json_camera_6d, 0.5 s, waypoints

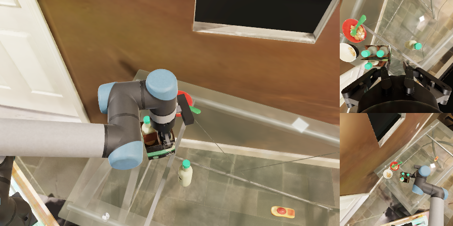R -22 82 977, -1 54 84, 29 81 -51, 44. Camera 1083, 0 -54 -84
{"arm": {"position": [-0.022, 0.082, 0.977], "rotation": [0.958, -0.234, 0.164, 0.286, 0.810, -0.512], "gripper": 0.044}}

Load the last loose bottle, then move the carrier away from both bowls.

{"arm": {"position": [0.021, 0.146, 0.942], "rotation": [0.958, -0.238, 0.158, 0.286, 0.804, -0.521], "gripper": 0.044}}
